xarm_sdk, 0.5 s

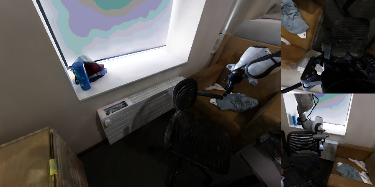R 547 135 27, 3 3 -100, -71 71 0, 88. Camera 25 890 570, 74 -15 -66, -18 -98 2
arm.set_servo_cartesian([547.4, 134.8, 26.5, 179.8, 2.6, -135.1])
arm.set_gripper_position(850)

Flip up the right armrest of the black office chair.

arm.set_servo_cartesian([571.4, 115.4, -4.3, 180.2, 4.0, -134.1])
arm.set_gripper_position(849)
